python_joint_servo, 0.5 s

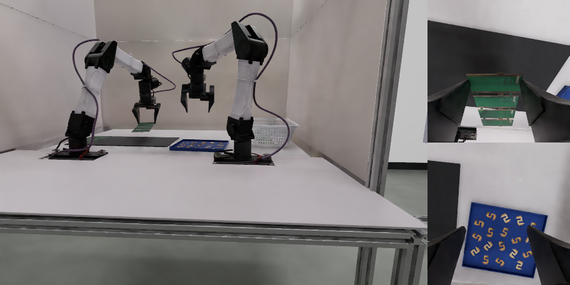R joints 44 79 65 -38 26 31, 285 -105 163, 69 7 -72, 9 -100 -1, 94. L joints -20 114 97 -59 -7 -28, 384 173 95, 26 3 -96, 16 -99 1, 79. Camera -890 -273 226, 98 8 -18, 8 -100 0
right.servo_j([0.776, 1.384, 1.138, -0.671, 0.460, 0.540])
right.gripper.move(0.094)
left.servo_j([-0.343, 1.982, 1.688, -1.029, -0.115, -0.490])
left.gripper.move(0.079)

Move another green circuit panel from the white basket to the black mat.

right.servo_j([0.430, 1.313, 1.082, -0.701, 0.221, 0.276])
left.servo_j([-0.129, 1.990, 1.638, -0.999, -0.023, -0.169])
left.gripper.move(0.037)
